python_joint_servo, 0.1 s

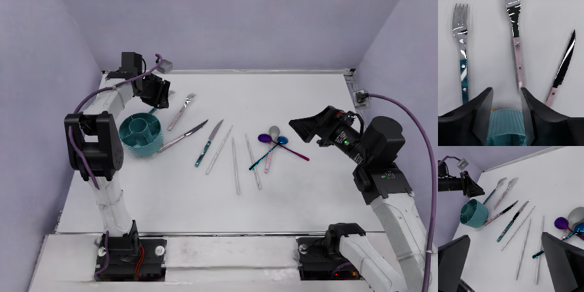R joints 3 45 41 -6 -28 32, 284 -193 287, 84 52 -16, 34 -73 -60, 90. L joints -1 119 99 -35 24 23, 505 244 109, 50 -42 -76, -55 -83 9, 37. Camera -110 43 857, 50 -1 -87, -1 -100 0
right.servo_j([0.058, 0.782, 0.709, -0.096, -0.484, 0.565])
right.gripper.move(0.090)
left.servo_j([-0.017, 2.084, 1.721, -0.614, 0.422, 0.408])
left.gripper.move(0.037)

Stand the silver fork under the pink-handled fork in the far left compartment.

left.servo_j([-0.007, 2.296, 2.039, -0.818, 0.358, 0.507])
left.gripper.move(0.036)
